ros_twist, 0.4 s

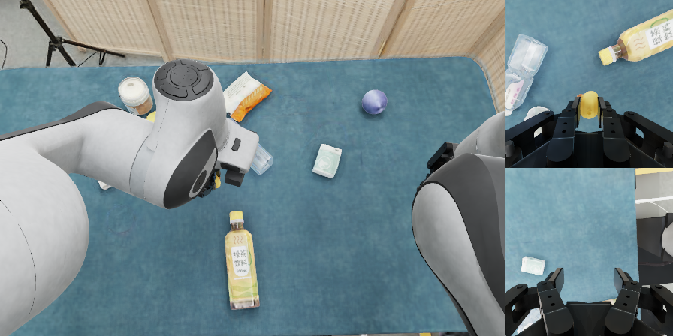R 332 -252 317, -1 0 -100, -100 3 1, 60. L 417 94 153, 0 0 -100, -98 22 0, 20. Camera 166 -6 836, 38 3 -93, 8 -100 0

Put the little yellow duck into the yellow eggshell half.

right_twist: {linear: {x: 0.000, y: 0.000, z: 0.000}, angular: {x: 0.00, y: 0.00, z: 0.00}}
right_gripper: {position: 0.060}
left_twist: {linear: {x: 0.037, y: 0.109, z: -0.002}, angular: {x: 0.00, y: 0.00, z: -0.21}}
left_gripper: {position: 0.000}
